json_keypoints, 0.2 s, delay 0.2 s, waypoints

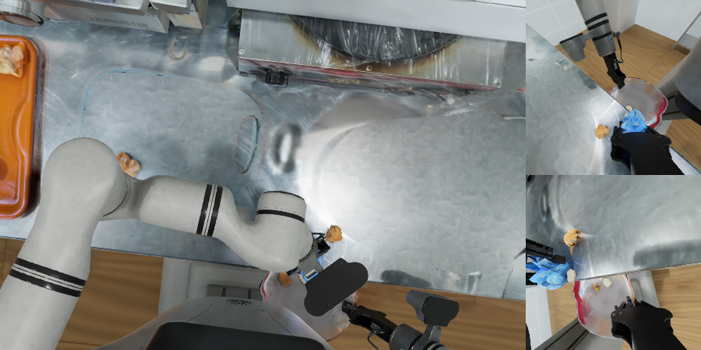R 10 -232 -62, 9 49 -87, -15 -86 -49, 4. L 114 -121 28, -30 -28 -91, -67 75 -1, 37. Camera 278 15 808, -2 -4 -100, 12 -99 4
{"right": {"points": [-0.6, -290.6, 42.5, 11.7, -222.1, -55.9, 8.0, -242.6, -67.8]}, "left": {"points": [150.4, -87.1, 137.0, 95.4, -99.9, 27.3, 133.2, -142.3, 28.0]}}

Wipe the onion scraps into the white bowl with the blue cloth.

{"right": {"points": [-0.7, -290.9, 42.5, 11.4, -224.0, -56.9, 8.3, -241.1, -66.8]}, "left": {"points": [118.4, -124.4, 133.9, 64.6, -141.4, 27.5, 73.9, -159.1, 27.5]}}
